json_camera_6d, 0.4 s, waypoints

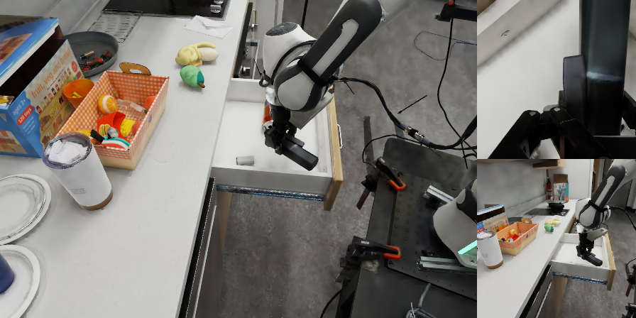R 134 -39 935, 13 70 70, -68 57 -46, 57. Camera 809, 0 -64 -77
{"arm": {"position": [0.134, -0.039, 0.935], "rotation": [0.724, 0.417, -0.550, -0.679, 0.574, -0.458], "gripper": 0.057}}

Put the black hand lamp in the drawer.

{"arm": {"position": [0.128, -0.002, 0.980], "rotation": [0.729, 0.410, -0.548, -0.673, 0.572, -0.468], "gripper": 0.017}}
